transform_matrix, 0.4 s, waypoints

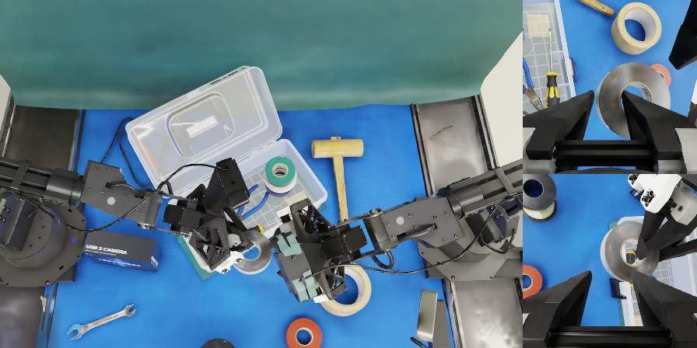R -106 -43 272, 1 62 -78, 87 38 31, 37. L -54 12 231, 2 -66 -75, -91 -33 27, 26. Camera -282 2 1018, 40 -2 -91, -2 -100 2
right matrix: -0.487 0.873 0.006 -0.106 0.687 0.379 0.620 -0.043 0.540 0.306 -0.784 0.272; gripper: 0.037
left matrix: 0.421 -0.907 0.015 -0.054 -0.678 -0.326 -0.658 0.012 0.602 0.267 -0.752 0.231; gripper: 0.026

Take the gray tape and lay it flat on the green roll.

right matrix: -0.486 0.874 0.005 -0.109 0.685 0.377 0.623 -0.021 0.542 0.306 -0.782 0.245; gripper: 0.038
left gripper: 0.000
